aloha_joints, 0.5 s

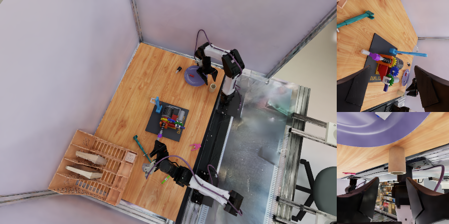R joints -35 101 67 -81 -6 8, 152 -384 84, -30 33 -90, -70 -71 -3, 57. L joints -8 59 46 -15 13 -62, 322 191 222, 82 -34 -47, 27 -50 82, 84. Camera 214 303 1349, 10 -28 -95, -94 -34 0
[-0.141, 1.035, 0.810, -0.263, 0.223, -1.076, 0.99, -0.604, 1.765, 1.162, -1.414, -0.111, 0.136, 0.68]

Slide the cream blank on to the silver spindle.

[-0.141, 1.035, 0.810, -0.263, 0.223, -1.076, 1.00, -0.609, 1.797, 1.133, -1.412, -0.104, 0.120, 0.68]
